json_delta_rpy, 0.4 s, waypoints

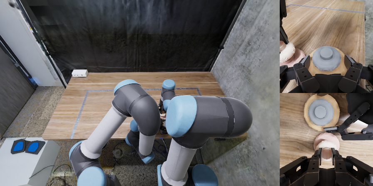R 468 -150 73, 1 0 -100, -17 99 -1, 20. L 379 -167 29, 29 -79 -54, -94 -34 -1, 72. Camera -121 44 930, 68 -2 -74, -3 -100 0

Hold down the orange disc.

{"right": {"position": {"x": -0.7, "y": 0.0, "z": -16.6}, "rotation": {"roll": 0.0, "pitch": 0.1, "yaw": -0.1}, "grip": 0.00}, "left": {"position": {"x": 0.0, "y": 1.5, "z": -3.5}, "rotation": {"roll": 0.2, "pitch": 0.2, "yaw": -0.3}}}
